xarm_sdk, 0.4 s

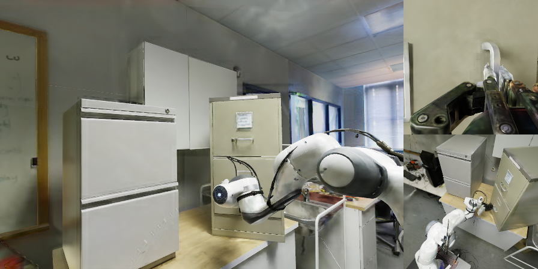R 744 -271 221, 39 -86 -32, -21 25 -94, 12. Camera 36 510 545, 82 -58 2, -58 -82 -2
arm.set_servo_cartesian([744.5, -270.9, 220.6, -108.7, -4.9, -153.9])
arm.set_gripper_position(115)

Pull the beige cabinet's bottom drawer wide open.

arm.set_servo_cartesian([688.4, -203.5, 221.6, -108.9, -5.4, -153.6])
arm.set_gripper_position(2)
